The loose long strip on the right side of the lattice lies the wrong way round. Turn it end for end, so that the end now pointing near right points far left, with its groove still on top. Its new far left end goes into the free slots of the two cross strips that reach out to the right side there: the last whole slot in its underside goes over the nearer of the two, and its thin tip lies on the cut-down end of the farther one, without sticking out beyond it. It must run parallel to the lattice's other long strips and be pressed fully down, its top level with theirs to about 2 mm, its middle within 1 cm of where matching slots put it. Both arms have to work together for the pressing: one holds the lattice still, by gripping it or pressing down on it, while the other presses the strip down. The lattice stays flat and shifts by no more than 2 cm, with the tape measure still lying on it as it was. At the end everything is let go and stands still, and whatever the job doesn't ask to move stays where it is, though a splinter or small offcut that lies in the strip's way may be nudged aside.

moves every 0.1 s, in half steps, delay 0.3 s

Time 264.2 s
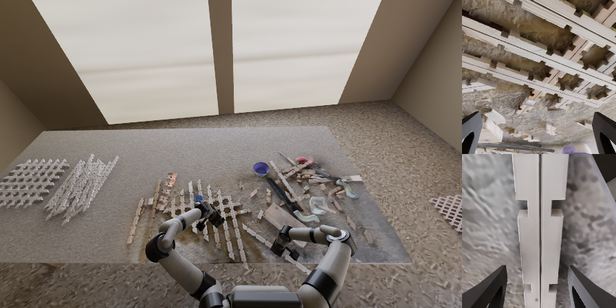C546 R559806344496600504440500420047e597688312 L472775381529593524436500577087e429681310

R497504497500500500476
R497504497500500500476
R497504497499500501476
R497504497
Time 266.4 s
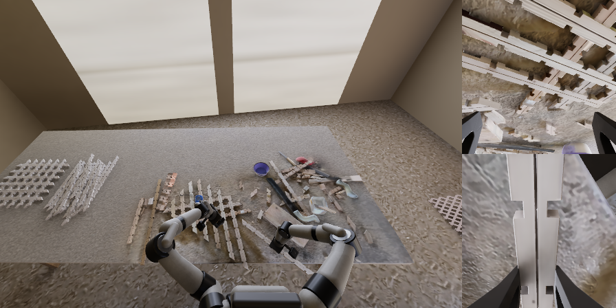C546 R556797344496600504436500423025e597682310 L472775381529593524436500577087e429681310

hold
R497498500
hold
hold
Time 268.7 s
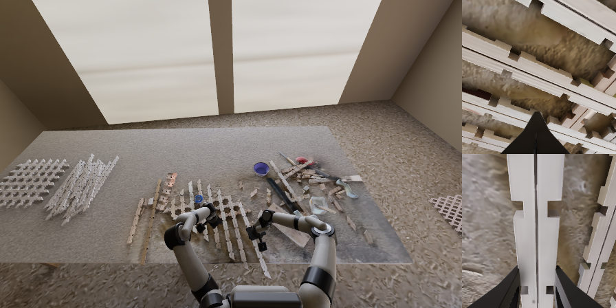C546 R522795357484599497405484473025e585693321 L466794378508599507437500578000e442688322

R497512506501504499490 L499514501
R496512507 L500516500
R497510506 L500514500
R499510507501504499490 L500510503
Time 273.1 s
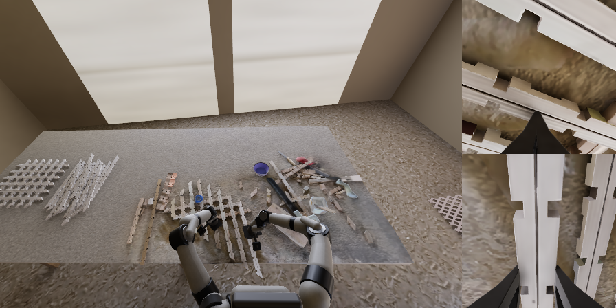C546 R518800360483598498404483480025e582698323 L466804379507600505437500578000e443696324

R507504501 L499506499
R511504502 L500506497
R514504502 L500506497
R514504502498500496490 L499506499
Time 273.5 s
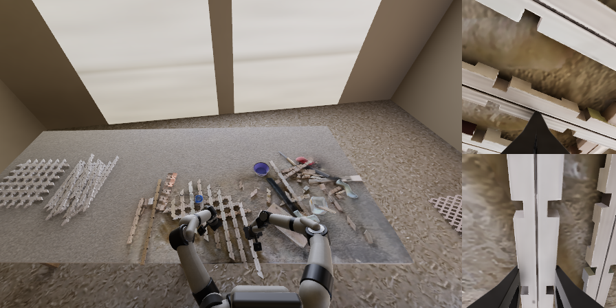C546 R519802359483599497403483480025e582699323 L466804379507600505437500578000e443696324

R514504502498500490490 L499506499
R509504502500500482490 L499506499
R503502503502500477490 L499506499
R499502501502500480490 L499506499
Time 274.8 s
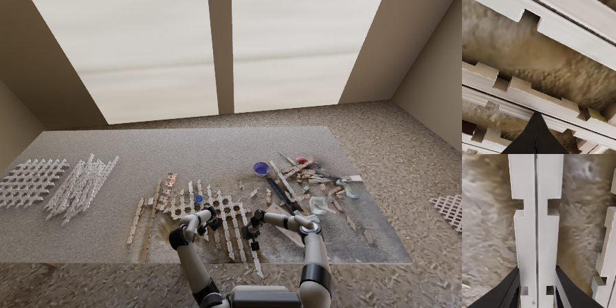C546 R519803360499600496402498479025e576700325 L466804379507600505437500578000e443696324

L499506499
R499502501499500499490 L499506499
R496500502497500497490 L500506497
R497500506 L499506499
R498498509 L500506497
R498498511 L500506497
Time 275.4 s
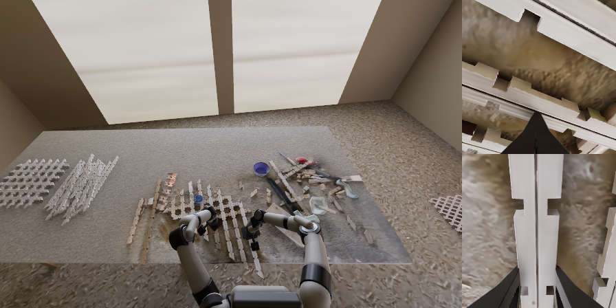C546 R519803360500600496402499479025e576700326 L466804379507600505437500578000e443696324

R498498511 L499506499
R496500513 L499506499
R496500513 L500506497
R496500513 L499506499
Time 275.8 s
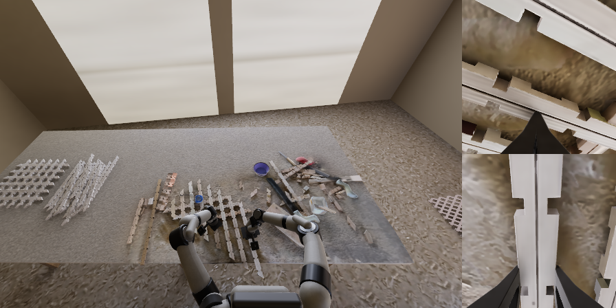C546 R520804360501600495402500479025e574700326 L466804379507600505437500578000e443696324

R493500510 L499506499
R495502512503500503490 L499506499
R495504512506500503490 L500506497
R493506510507502504490 L499506499
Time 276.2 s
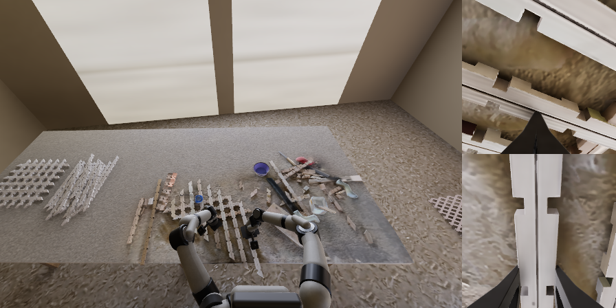C546 R519804361502600495402501479025e573701326 L466804379507600505437500578000e443696324

R491506510509502505490 L500506497
R492504506507500504490 L500506497
R496506504506498503490 L500506497
R496506502 L500506497
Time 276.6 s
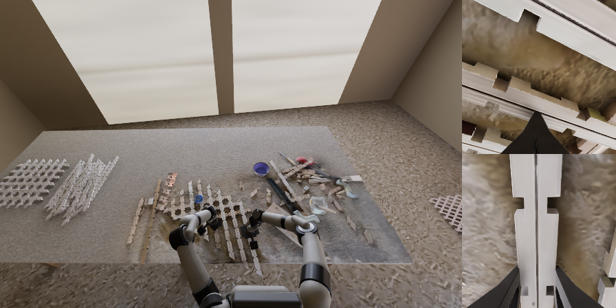C546 R519806363501600498402501480025e573702326 L466804379507600506437500578000e443696324

R497506497 L500506497
R498508493 L500506497
R500510492 L500506497
R500510492 L500506497
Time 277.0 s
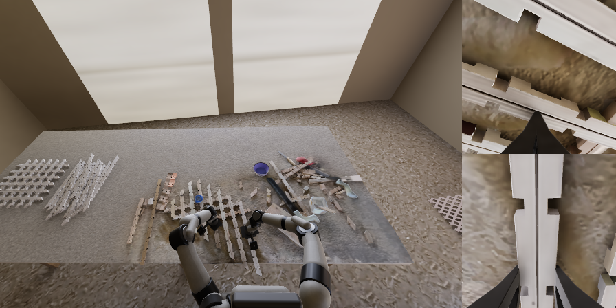C546 R518806364501600501402501479025e574702326 L466804379507600506437500578000e443696324

R500510492 L500506497
R498510490 L500506497
R498510490 L500506497
R498510490 L500506497
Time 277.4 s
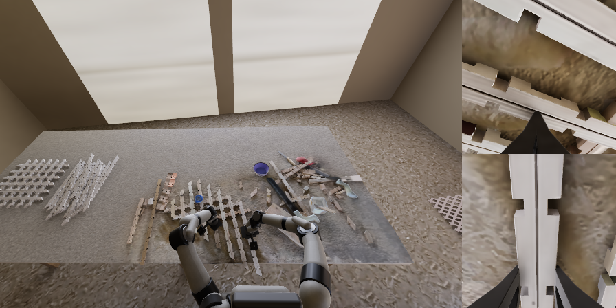C546 R519806364500600502402501479025e574701326 L466804379507600506437500578000e443696324

R498510490 L500506497
R498510490 L500506497
R500510492 L500506497
R498510490 L500506497
R498504493496500502490 L500506497
R500498494493500502490 L500506497
R500492497492500500490 L498506496
R497488500492500500490 L500506497
R497486506490500499490 L500506497
R498486509490500499490 L500506497
R497492506494502500490 L500506497
R497496500 L500506497
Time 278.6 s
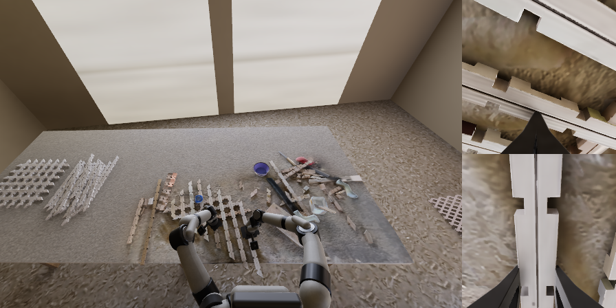C546 R519805362501600496402500479025e573701326 L466804379507600506437500578000e443696324

R497498500 L498506496
R497500497 L500506497
R496500496 L500506497
R497500495 L500506497
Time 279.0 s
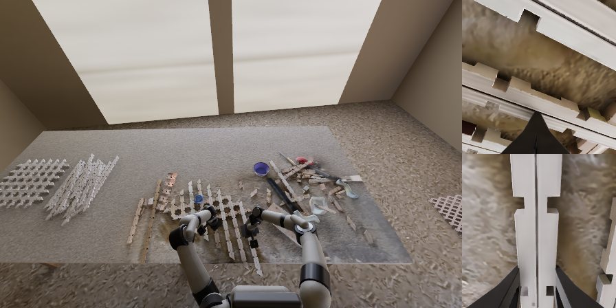C546 R519804362502600493402500479025e572701327 L466804379507600506437500578000e443696324

R498502496 L500506497
R497502495 L500506497
R498504496 L500506497
R497504497 L500506497
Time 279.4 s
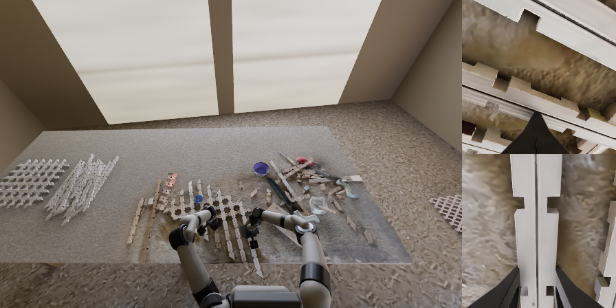C546 R519804362501600493402500480025e572701327 L466804379507600506437500578000e443696324

R499508499501498501490 L500506497
R501510499504500501490 L500506497
R500512500 L500506497
R501510501503500503490 L500506497
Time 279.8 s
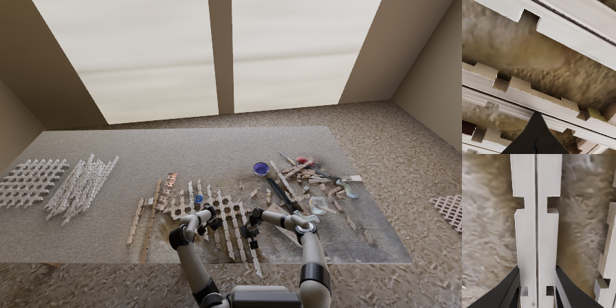C546 R519805361502600493402500480025e573702326 L466804379507600506437500578000e443696324

R500508500 L500506497
R499510501503500503490 L500506497
R499512501506500503490 L500506497
R497512500 L500506497
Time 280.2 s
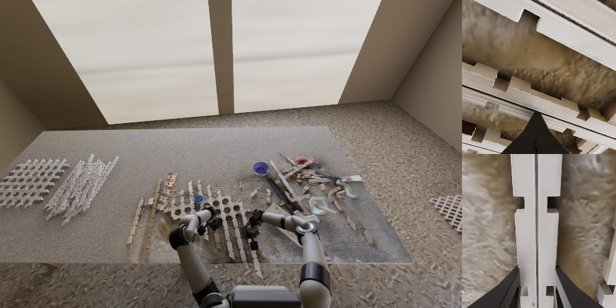C546 R519806361501600495402500479025e573702326 L466804379507600506437500578000e443696324

R501512501 L500506497
R503512500 L500506497
R503512500 L500506497
R503512500 L500506497
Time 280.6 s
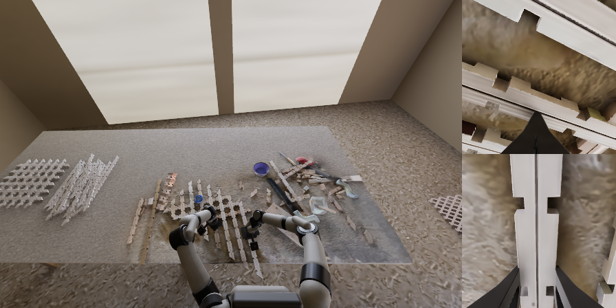C546 R519806361500600497402500479025e574702326 L466804379507600506437500578000e443696324

R503512500 L500506497
R503512500 L500506497
R503512500 L498506496
R501506501 L500506497
R499500501 L500506497
L500506497
R497500503500500500490 L500506497
R499502504 L500506497
R499502504 L500506497
R497502506499500501490 L500506497
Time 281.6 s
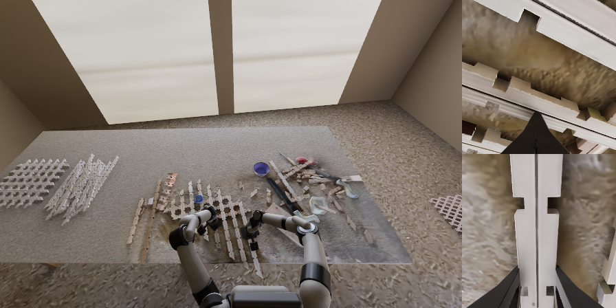C546 R519806362500600497402500479025e574702326 L466804379507600506437500578000e443696324

R497502506 L500506497
R499502507 L500506497
R499502507499500501490 L500506497
R499504507 L500506497
R499504507 L500506497
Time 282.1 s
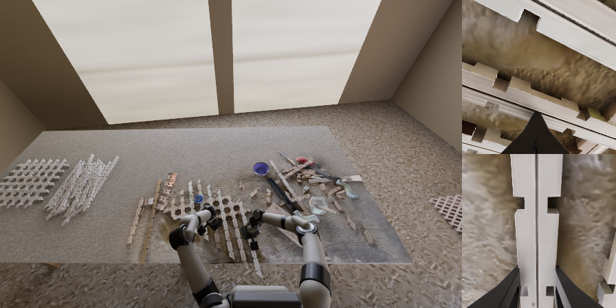C546 R519806362501600497402500479025e573702326 L466804379507600506437500578000e443696324

R496502507 L500506497
R496500507500502500490 L500506497
R497502506 L500506497
R497504503497502500490 L500506497
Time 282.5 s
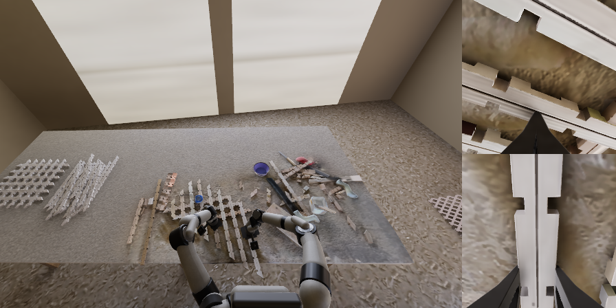C546 R519807362501600496402500479025e573703326 L466804379507600506437500578000e443696324

R499504501 L498506496
R497506500 L498506496
R499508499 L500506497
R499508499 L500506497
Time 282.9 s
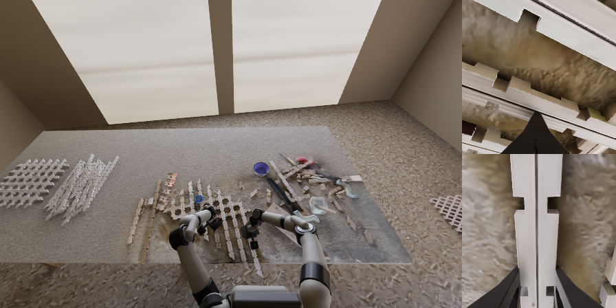C546 R519807362501600495402500479025e572703326 L466804379507600506437500578000e443696324

R497506500 L498506496
R497506500 L498506496
R497506500 L498506496
R497506500 L500506497
R497506500 L500506497
R497506500 L500506497
R497506500 L498506496
R497506500 L498506496
R503502500500500500516 L500506497
R507498501500500500516 L500506497
R504490501500500500515 L500506497
R503484503 L500506497
R496482507509500502500 L498506496
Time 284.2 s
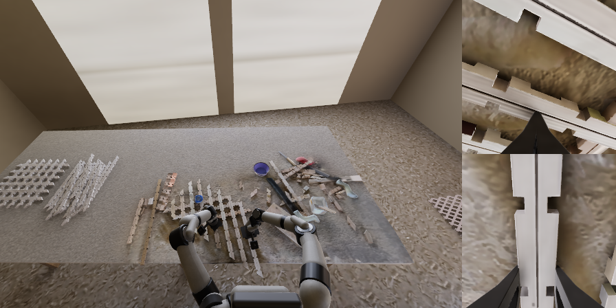C546 R519807362501600495402500479031e572703326 L466804379507600506437500578000e443696324

R494482516519498503500 L500506497
R495484517523498504500 L500506497
R495484520523498504500 L498506496
R497486519513498504500 L500506497
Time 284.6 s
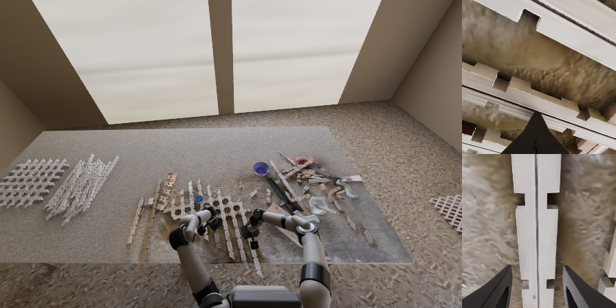C546 R519805363500600499402500479039e574701326 L466804379507600506437500578000e443696324

R494488516 L500506497
R494490516501500501500 L498506496
R494490516 L498506496
R488488516 L500506497
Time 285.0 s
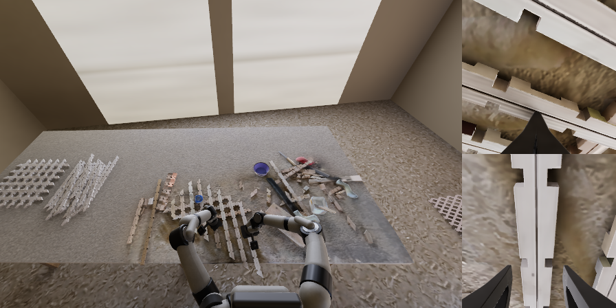C546 R518803366498599510402500478039e577699325 L466804379507600506437500578000e443696324

R489488515503498503500 L500506497
R491490516 L500506497
R491492510 L500506497
R492492509 L498506496
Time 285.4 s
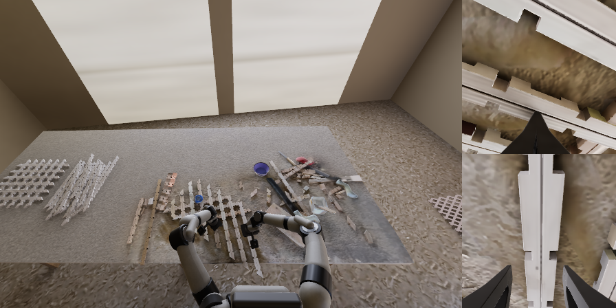C546 R519803368498599511402501479039e576699325 L466804379507600506437500578000e443696324

R493492505 L498506496
R493492505 L500506497
R493494505 L500506497
R493492505 L500506497
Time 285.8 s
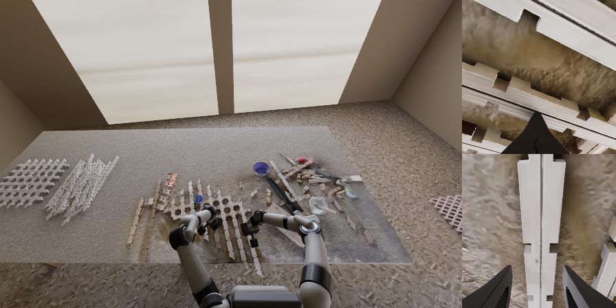C546 R518802369498599512402501479039e576699325 L466804379507600506437500578000e443696324

R496494504 L500506497
R497498503 L498506496
L500506497
L500506497
L498506496
L498506496
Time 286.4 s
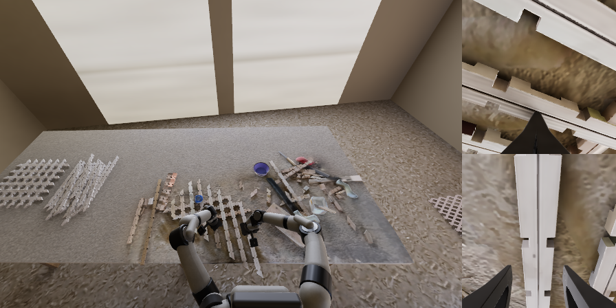C546 R518802370497599512402500478039e576698326 L466804379507600506437500578000e443696324

R500502500500502500468 L500506497
R499504501500502500468 L500506497
R499508501500500500481 L498506496
R500512500 L498506496
R500516497500500500506 L500506497
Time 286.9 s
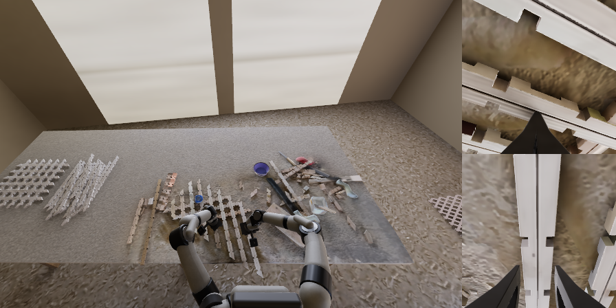C546 R518801370497599512402500478016e576699326 L466804379507600506437500578000e443696324

R500516497499502499505 L500506497
R501514496499502499505 L498506496
R501512496 L500506497
R503512494 L500506497
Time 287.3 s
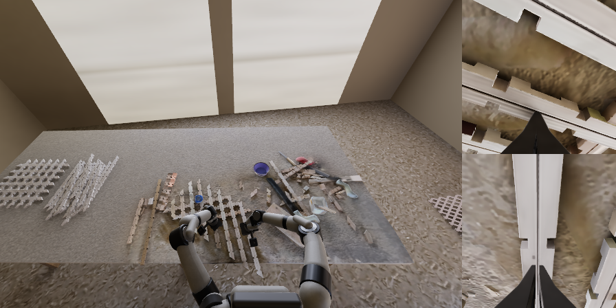C546 R517803370498599512402500478003e575700326 L466804379507600506437500578000e443696324

R504510496 L500506497
R504508496 L500506497
R503508497 L498506496
R503508497 L498506496
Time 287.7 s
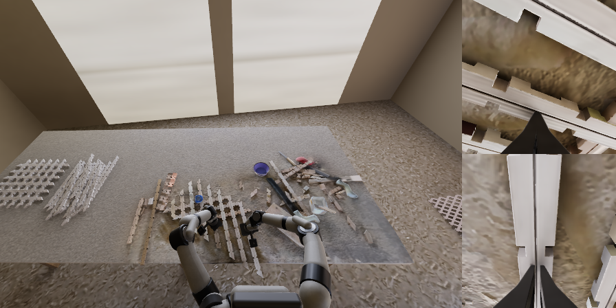C546 R517805370498599512402500478004e575701326 L466804379507600506437500578000e443696324

R503508497 L500506497
R503508497 L500506497
R504508496 L498506496
R504508496 L500506497
R503508497 L501506496
R503508497 L498506496
R503508497 L498506496
R504512496 L500506497
R503514497 L500506497
R503514497 L498506496
R503514497 L500506497
R503514497 L500506497
R504514496 L500506497
R503514497 L498506496
R503512497 L498506496
R504514496 L500506497
R504514496 L500506497
R501484499 L500482497
R500456500 L500458500
R497464497 L500462500
R503484505 L497478506
R507500498 L503496497
R508504494 L502500491
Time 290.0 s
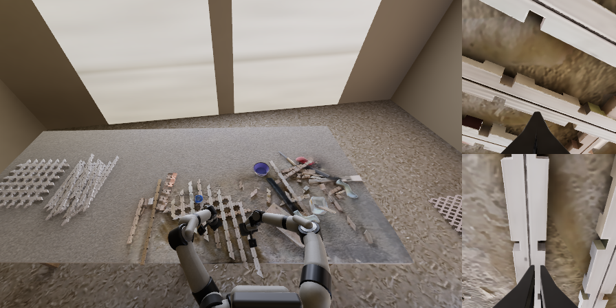C546 R516801369497599512402500478004e575699326 L465801379506600506437499578000e443694323

R508504494 L501500493
R507504495 L503500494
R504502496 L501500496
R503502497 L503500497
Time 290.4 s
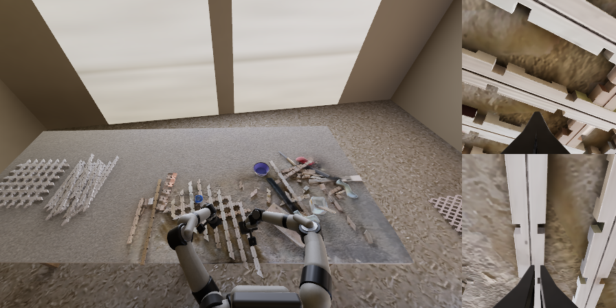C546 R516799370497599513402500478004e575697326 L465799380506600507437498578000e443693323

R503502497 L503500497
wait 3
R503472484500500500540 L509468502507500490540
R506442473500500500540 L519436506515500481540
R507424477503500500540 L521414519520498478540
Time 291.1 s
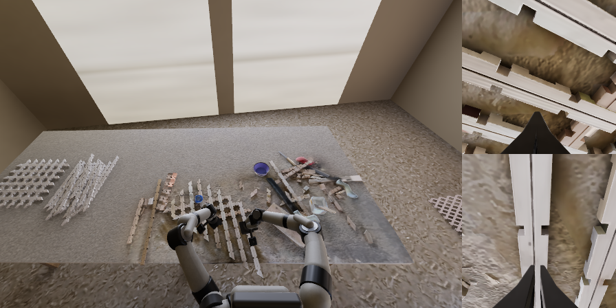C546 R516799370498599513402500479004e576696325 L465799379507600506437499578000e442692322

R514420488506502500523 L520410526524498479532
R513424482503502500511 L518416519522498479520
R513426477 L518418516522498479510e467462459
R510454492 L509448514515500489500e485470478
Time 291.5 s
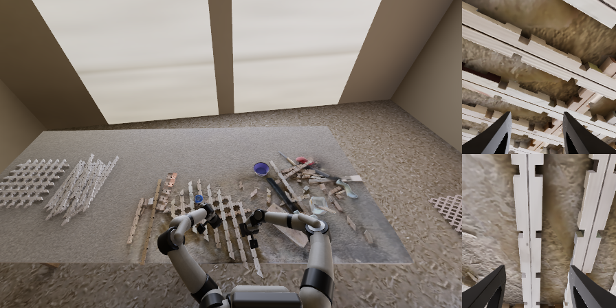C546 R517789363497599511402499478053e580689323 L470788379520597513437503577045e435687317

R506482505 L499476513507498498500
R505500507 L496498507
R502500507 L496500504
R502500507 L496500504
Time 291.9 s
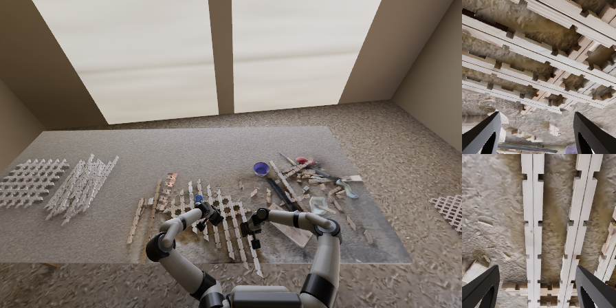C546 R518777359497599511403500477059e585680319 L473775380530593523437502578057e430681310

R503500505 L496500504
R502500504 L496500504
hold
hold
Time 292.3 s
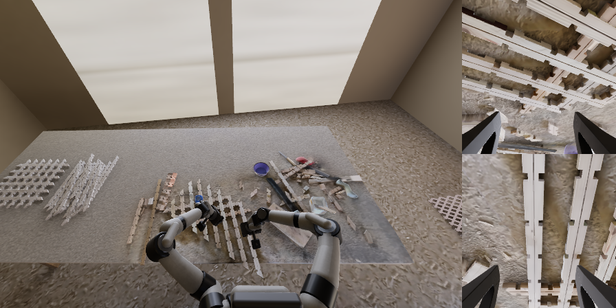C546 R518777359497599512403500478059e585680319 L473775380530592523437501577057e430681310

hold
hold
hold
hold
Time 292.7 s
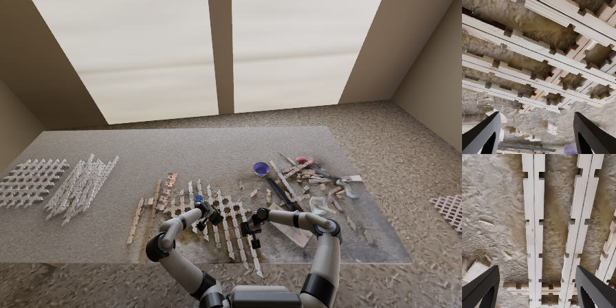C546 R518777359497599512402500478059e585680319 L473775381530592523437501577057e430681310

hold
hold
hold
hold
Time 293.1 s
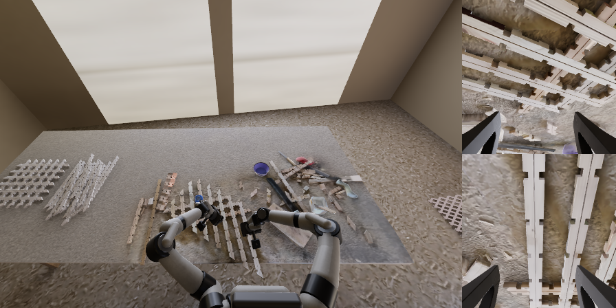C546 R518777360497599512402500478059e585680319 L473775381530592524436501577057e430681310

hold
hold
hold
hold
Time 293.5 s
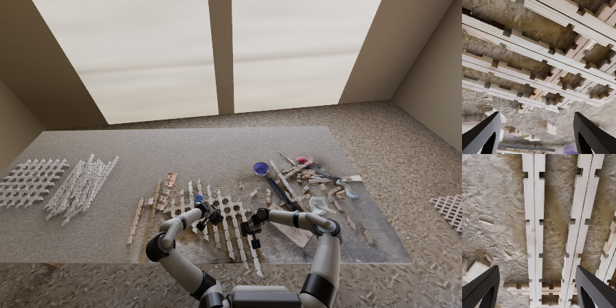C546 R518777360497599512402500478059e585680319 L473775381530592524436501577057e430681310

done
